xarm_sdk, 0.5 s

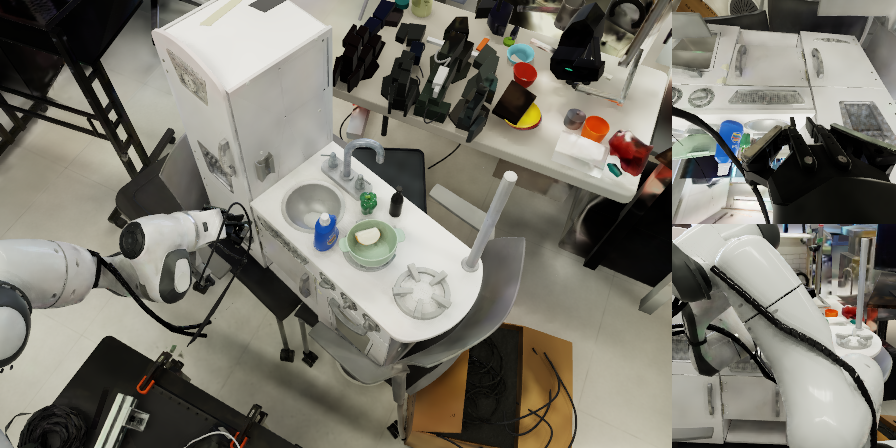R 698 135 309, 71 -12 -69, 17 99 1, 25. Camera 220 -415 1434, 45 27 -85, 51 -86 0
arm.set_servo_cartesian([697.9, 135.1, 309.1, 179.5, 46.1, 169.9])
arm.set_gripper_position(237)

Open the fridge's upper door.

arm.set_servo_cartesian([707.6, 207.6, 427.5, 179.8, 51.4, 185.7])
arm.set_gripper_position(404)
